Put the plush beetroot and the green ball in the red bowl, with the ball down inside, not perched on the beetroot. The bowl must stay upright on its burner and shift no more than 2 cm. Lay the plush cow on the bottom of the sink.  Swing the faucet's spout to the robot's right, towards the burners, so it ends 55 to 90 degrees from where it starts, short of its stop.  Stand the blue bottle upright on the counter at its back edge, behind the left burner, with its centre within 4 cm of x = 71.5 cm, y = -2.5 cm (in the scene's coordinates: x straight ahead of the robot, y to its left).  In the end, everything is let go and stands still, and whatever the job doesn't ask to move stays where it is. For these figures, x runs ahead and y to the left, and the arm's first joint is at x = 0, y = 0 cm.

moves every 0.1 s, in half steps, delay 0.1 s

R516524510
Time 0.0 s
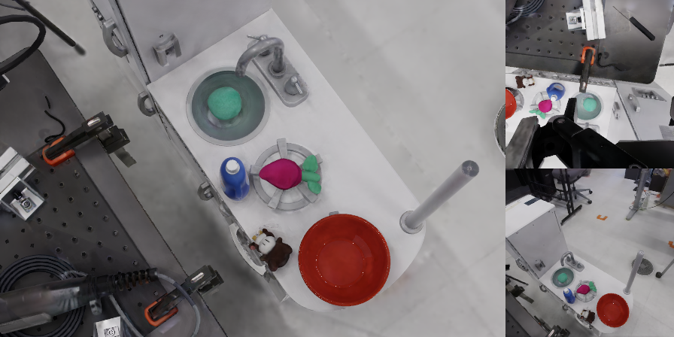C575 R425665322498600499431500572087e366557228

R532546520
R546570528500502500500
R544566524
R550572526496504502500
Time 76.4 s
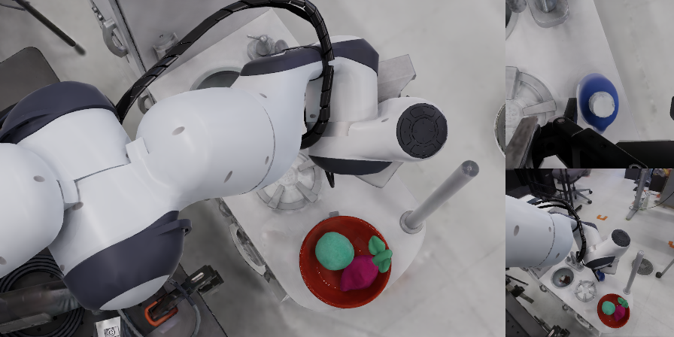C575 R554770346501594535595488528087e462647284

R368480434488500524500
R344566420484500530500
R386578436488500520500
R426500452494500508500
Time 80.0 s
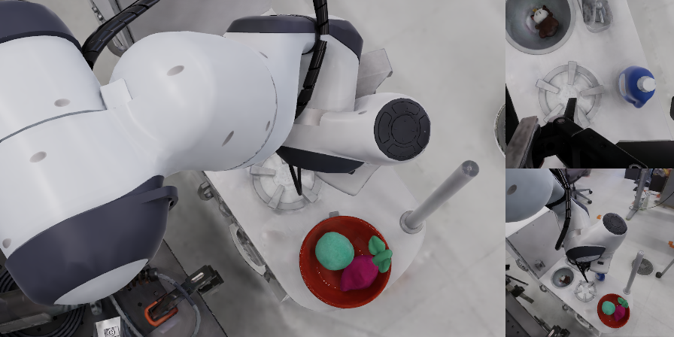C575 R532759334491595530596500529087e462614283

hold
hold
hold
hold
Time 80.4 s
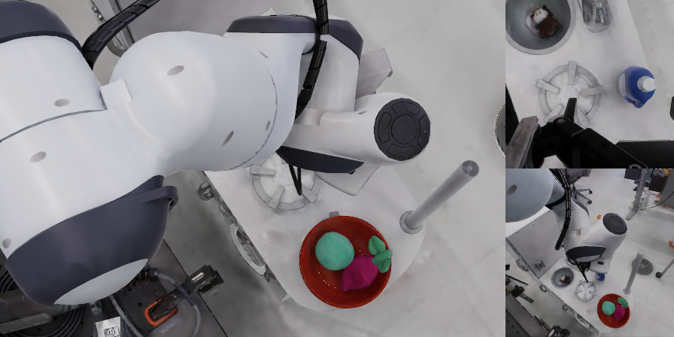C575 R532759334491595530596500529087e462614283

done
